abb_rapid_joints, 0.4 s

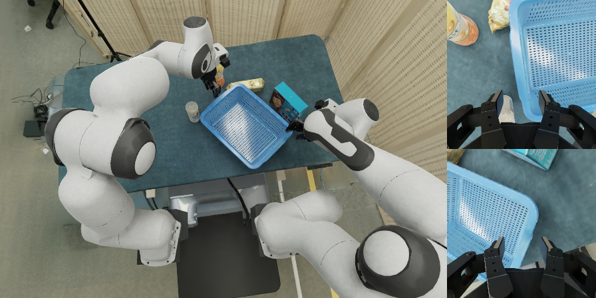R joints 18 -33 -52 -166 -1 141 -43, 327 -334 172, 16 39 -91, -45 -79 -42, 48. L joints -9 17 -16 -112 -3 125 -10, 532 -8 195, -11 -9 -99, -83 -53 14, 48. Camera -5 -37 1078, 30 -1 -95, -6 -100 -1
T_ROB_R: MoveAbsJ [18.1,-33.4,-51.9,-165.7,-1.0,140.9,-42.8], vmax, fine, tool0;
T_ROB_R: g_MoveTo 48.1;
T_ROB_L: MoveAbsJ [-9.2,17.3,-15.5,-112.1,-3.2,124.8,-9.8], vmax, fine, tool0;
T_ROB_L: g_MoveTo 48.1;

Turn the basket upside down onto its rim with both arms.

T_ROB_R: MoveAbsJ [24.3,-31.7,-59.0,-164.0,0.5,140.7,-52.5], vmax, fine, tool0;
T_ROB_R: g_MoveTo 48.0;
T_ROB_L: MoveAbsJ [-10.7,22.4,-15.2,-107.4,-2.9,124.8,-14.5], vmax, fine, tool0;
T_ROB_L: g_MoveTo 48.0;
